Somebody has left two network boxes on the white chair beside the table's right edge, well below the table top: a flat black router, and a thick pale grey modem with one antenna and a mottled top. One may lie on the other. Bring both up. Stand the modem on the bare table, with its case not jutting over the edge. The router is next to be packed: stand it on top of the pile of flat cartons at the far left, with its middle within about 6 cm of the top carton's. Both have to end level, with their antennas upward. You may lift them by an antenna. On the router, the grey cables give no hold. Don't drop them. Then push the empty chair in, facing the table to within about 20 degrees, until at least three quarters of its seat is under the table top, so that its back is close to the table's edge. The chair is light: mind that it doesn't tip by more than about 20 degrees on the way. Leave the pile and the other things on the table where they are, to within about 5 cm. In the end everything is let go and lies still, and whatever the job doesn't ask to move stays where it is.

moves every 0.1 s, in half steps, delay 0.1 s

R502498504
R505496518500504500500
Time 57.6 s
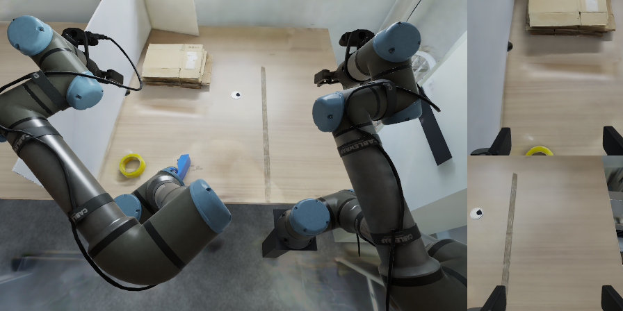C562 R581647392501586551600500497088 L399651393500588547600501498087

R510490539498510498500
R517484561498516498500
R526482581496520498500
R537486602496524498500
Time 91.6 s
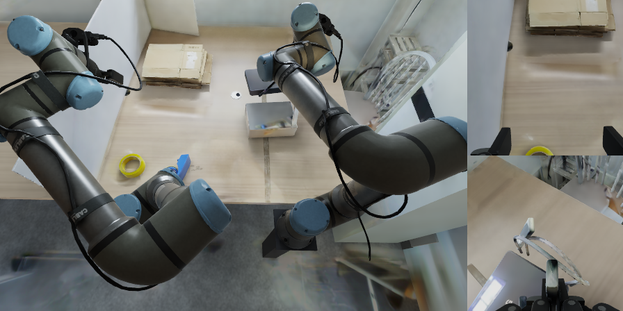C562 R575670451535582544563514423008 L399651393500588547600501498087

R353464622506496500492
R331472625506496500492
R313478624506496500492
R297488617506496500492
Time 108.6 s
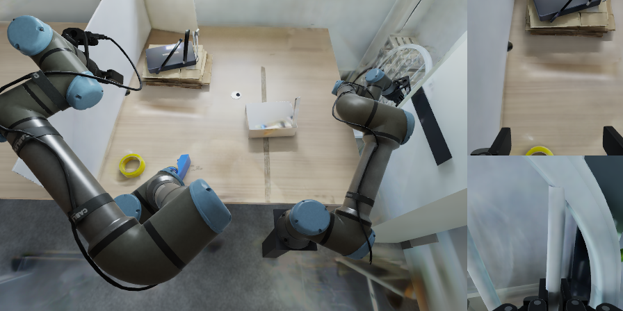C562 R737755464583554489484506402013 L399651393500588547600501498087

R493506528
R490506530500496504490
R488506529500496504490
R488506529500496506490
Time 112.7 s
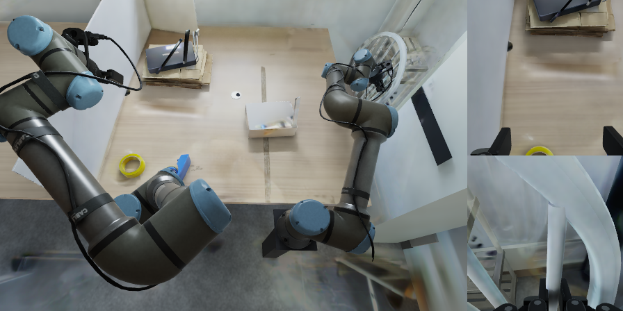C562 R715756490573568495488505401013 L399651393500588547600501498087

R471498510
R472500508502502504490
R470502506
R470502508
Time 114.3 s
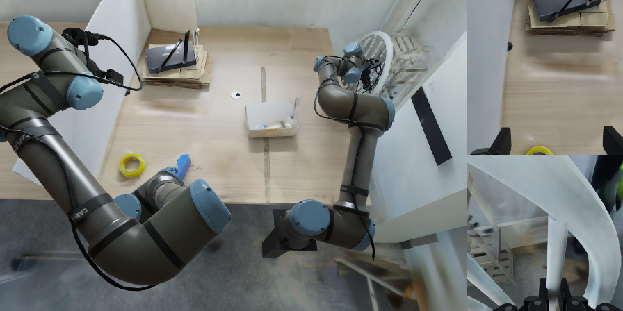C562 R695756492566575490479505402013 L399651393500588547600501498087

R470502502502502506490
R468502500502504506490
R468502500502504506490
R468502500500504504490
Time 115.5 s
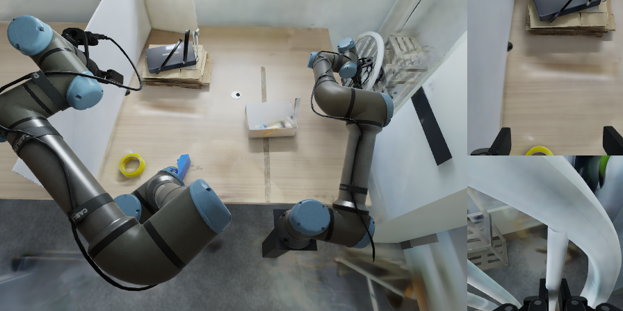C562 R681756492559579486471505404012 L399651393500588547600501498087

R470502500502504504490
R470502500502504504490
R466502498502506504490
R470502498500504504490
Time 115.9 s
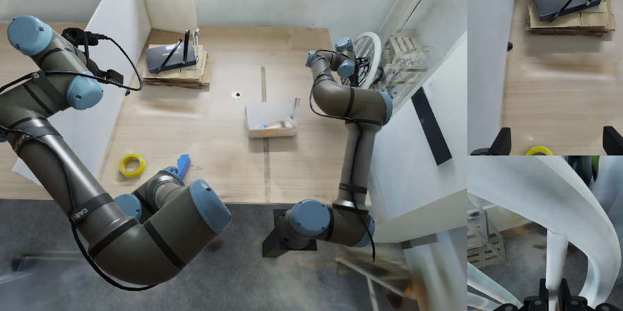C562 R677756491557581485468505405013 L399651393500588547600501498087

R472504499500504504490
R474502499500502504490
R476502499502504504490
R480502499
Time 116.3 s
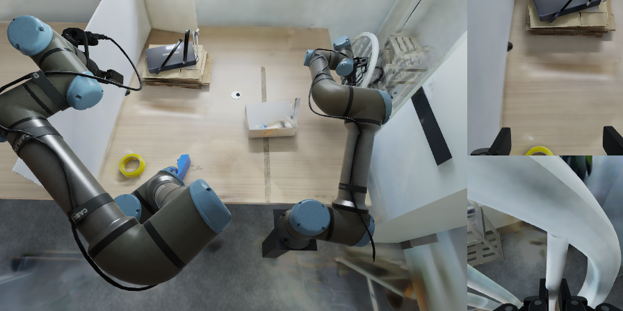C562 R673756491555582484466505406012 L399651393500588547600501498087

R482504501
R482502499500502504490
R482502499
R480502499
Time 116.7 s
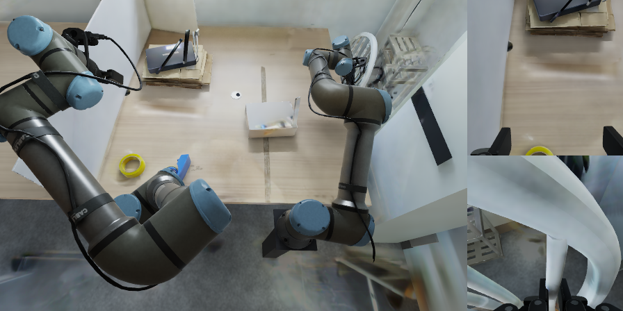C562 R671756490554583483464505407012 L399651393500588547600501498087

R484502501
R484504501500502502490
R488502499
R488502499
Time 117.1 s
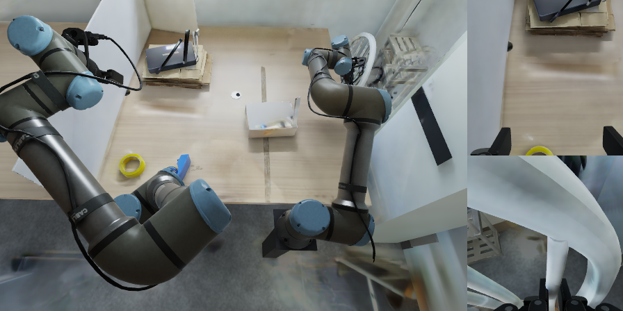C562 R670756490553583483463505407012 L399651393500588547600501498087

R488504501
R488502501500502502490
R488502499
R488502499
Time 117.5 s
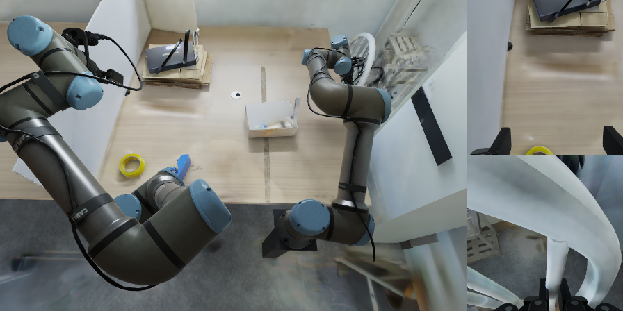C562 R668756490553583482462504408012 L399651393500588547600501498087

R490504501
R490504501502500502490
R488504499
R486504499
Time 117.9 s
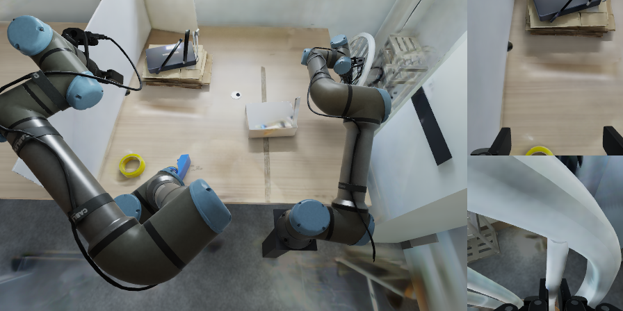C562 R668756490552583483462505408012 L399651393500588547600501498087

R488504499500502502490
R490504501
R490504499
R492502502
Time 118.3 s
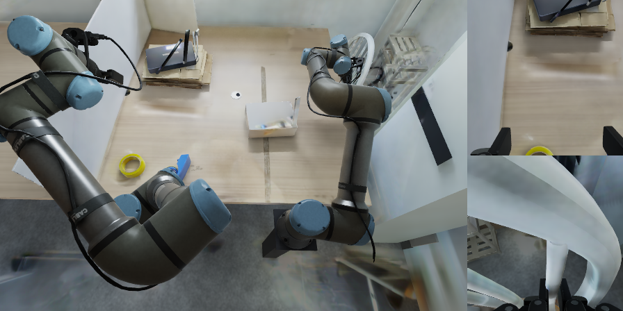C562 R667756490552584483461505408012 L399651393500588547600501498087

R490504501
R492504500
R492504500
R494504500
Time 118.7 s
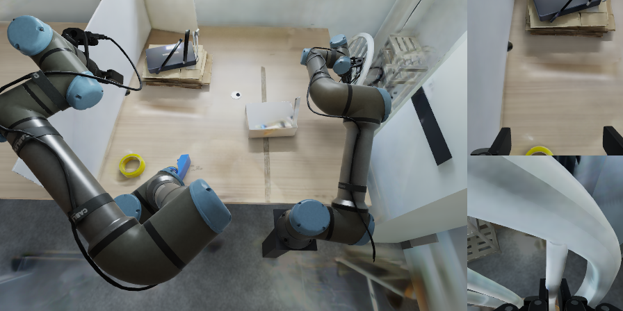C562 R666756490552584483461505408012 L399651393500588547600501498087

R494504500
R494502500
R494502500
R496502500
R496502500
R496502500
R498504500
R498502500
R498502500
R498504500
R498502500
R498502500
R498502500
R500502500500500502514
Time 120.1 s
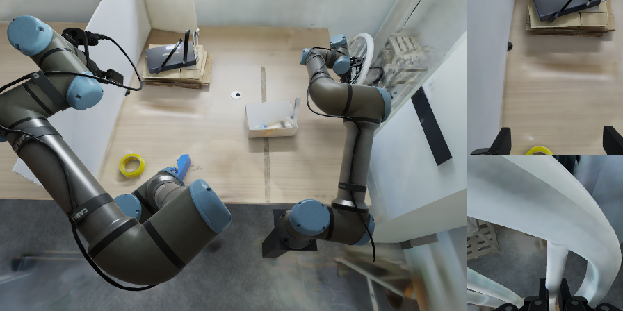C562 R666756490552584483461505408012 L399651393500588547600501498087

R502502500500500502512
R502502500500500502512
R502500498
R498490500
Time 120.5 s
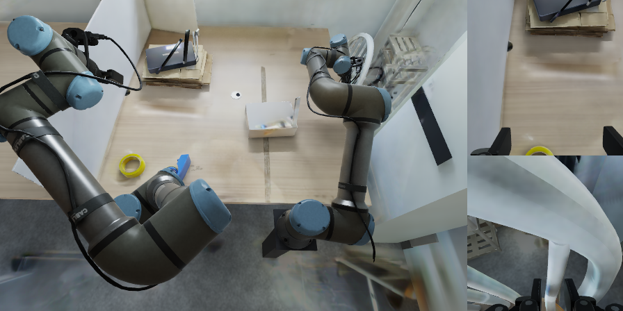C562 R666756490551584483461505408025 L399651393500588547600501498087

R492480502
R488470505
R486466505
R488466505
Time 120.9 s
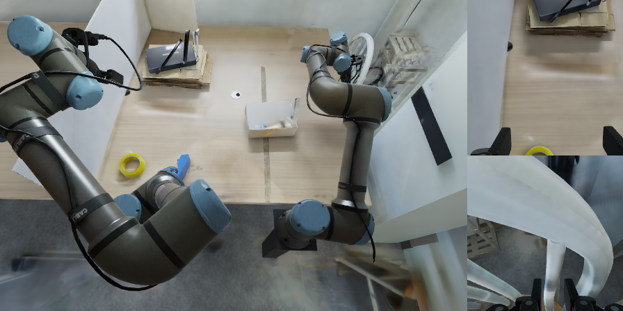C562 R664753490551584483461504408024 L399651393500588547600501498087

R488470505
R488472505
R486472505
R486468505
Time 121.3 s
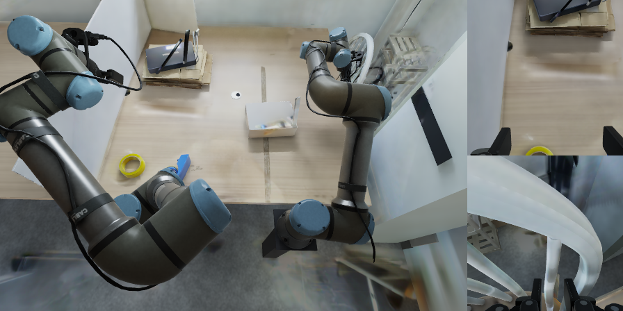C562 R662747491551584483461504408024 L399651393500588547600501498087

R486468507
R486468507
R488470505
R492482504
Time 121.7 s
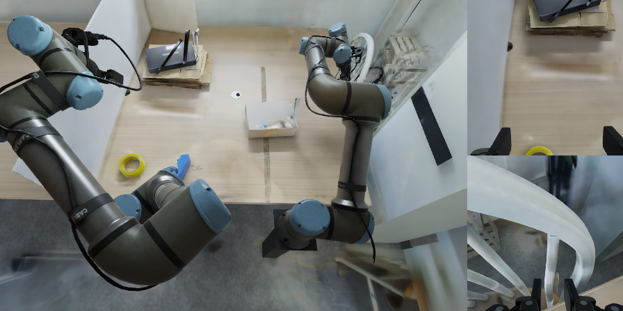C562 R659742492551584483461504408024 L399651393500588547600501498087

R498492502
hold
hold
hold
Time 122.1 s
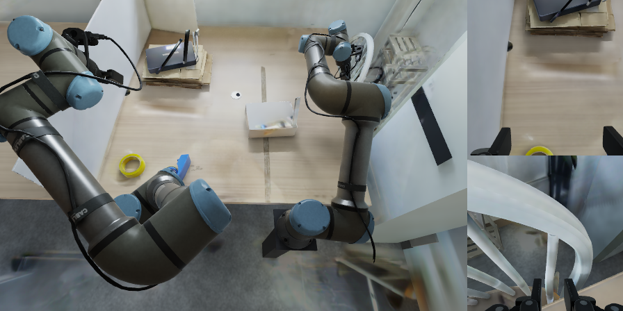C562 R659741493551584483461505408024 L399651393500588547600501498087

hold
hold
hold
hold
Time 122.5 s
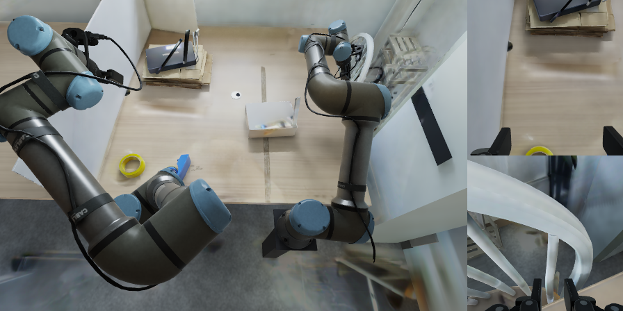C562 R659740493551584483461505408024 L399651393500588547600501498087

hold
hold
hold
hold
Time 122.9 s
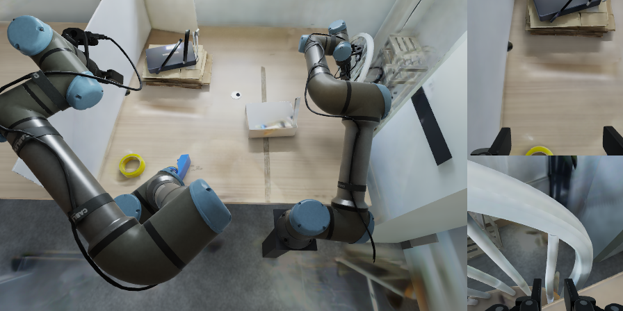C562 R659740493551584483461505408024 L399651393500588547600501498087

hold
hold
hold
hold
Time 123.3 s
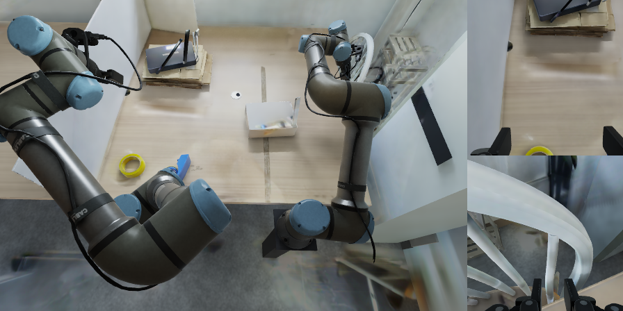C562 R659741493551584483461505408024 L399651393500588547600501498087

done
